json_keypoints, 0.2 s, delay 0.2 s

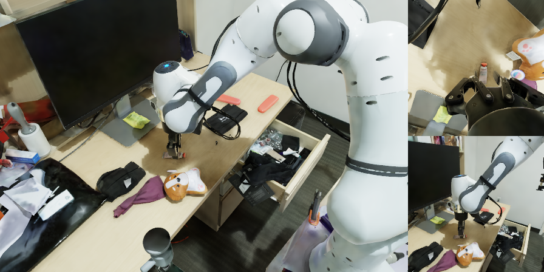R 596 9 33, -2 0 -100, -61 80 1, 50. Camera 44 445 830, 48 -50 -72, -72 -69 0
{"arm": {"points": [599.3, 9.5, 153.4, 617.6, -18.5, 32.9, 575.1, 37.3, 33.9]}}

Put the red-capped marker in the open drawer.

{"arm": {"points": [602.8, 10.0, 133.5, 623.8, -18.1, 13.5, 582.2, 38.3, 13.5]}}
